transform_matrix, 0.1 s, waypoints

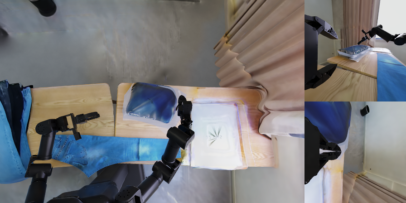R 501 -632 124, 78 -11 -62, -15 -99 0, 0. L 484 -73 119, 13 -97 -21, -5 20 -98, 90. Camera 385 -412 1196, 12 -2 -99, -17 -99 0
right matrix: 0.612 -0.146 0.778 0.501 -0.090 -0.989 -0.115 -0.632 0.786 0.000 -0.618 0.124; gripper: 0.000
left matrix: -0.990 -0.047 0.135 0.484 -0.142 0.205 -0.968 -0.073 0.018 -0.978 -0.209 0.119; gripper: 0.090

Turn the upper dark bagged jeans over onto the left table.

right matrix: 0.611 -0.148 0.778 0.501 -0.090 -0.989 -0.118 -0.632 0.787 0.002 -0.617 0.124
left matrix: -0.989 -0.053 0.139 0.489 -0.147 0.207 -0.967 -0.105 0.022 -0.977 -0.213 0.103
